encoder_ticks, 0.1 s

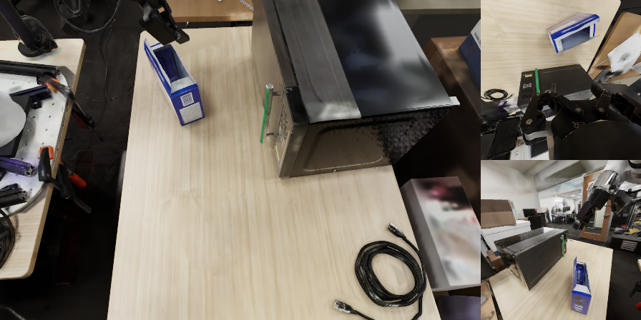R joints 21 -26 -21 -156 25 157 -24, 477 36 330, 41 30 -86, -12 96 27, 87. Camera 555 -446 705, 3 45 -89, 100 -6 0
2285,1756,1811,268,2330,3836,1769,87

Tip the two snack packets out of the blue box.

2407,1750,1648,270,2437,3836,1542,87
